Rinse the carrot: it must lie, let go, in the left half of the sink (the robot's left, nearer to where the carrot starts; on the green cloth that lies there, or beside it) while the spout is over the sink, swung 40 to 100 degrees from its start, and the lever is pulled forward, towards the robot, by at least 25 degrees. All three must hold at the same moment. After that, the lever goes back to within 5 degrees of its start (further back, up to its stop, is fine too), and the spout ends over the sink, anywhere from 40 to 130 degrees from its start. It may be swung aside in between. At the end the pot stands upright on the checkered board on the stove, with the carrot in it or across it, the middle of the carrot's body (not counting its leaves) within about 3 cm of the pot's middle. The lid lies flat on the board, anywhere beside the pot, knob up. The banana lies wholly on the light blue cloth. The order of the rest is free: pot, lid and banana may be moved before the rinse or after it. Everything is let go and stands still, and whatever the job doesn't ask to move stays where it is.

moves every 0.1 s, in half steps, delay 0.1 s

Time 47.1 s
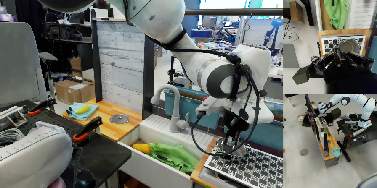C524 R570610371500600501560499580008e467489349

R502504497
R499502497497500501523
R498500499497500501523
R498498499497498501522
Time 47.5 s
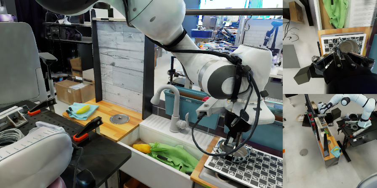C524 R571610371500600501561499579018e467490349

R497498501497498501512
hold
hold
hold
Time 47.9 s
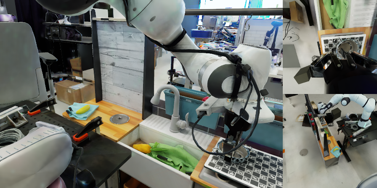C524 R571610371500600500561500580031e467490349

hold
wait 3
R497478501
R494456501
R470430516501494498500
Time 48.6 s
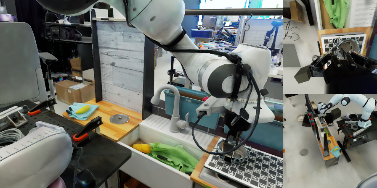C524 R571610371500600500560500580031e466488349

R442408528499486497500
R416424542501482496500
R397446551501478496500
R385472552501478496500
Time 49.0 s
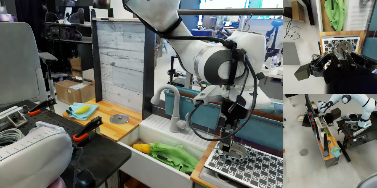C524 R566600376502600498556500583031e464478351

R402486537502480497500
R405492537503478495500
R408490539503474492500
R403488545504470491500
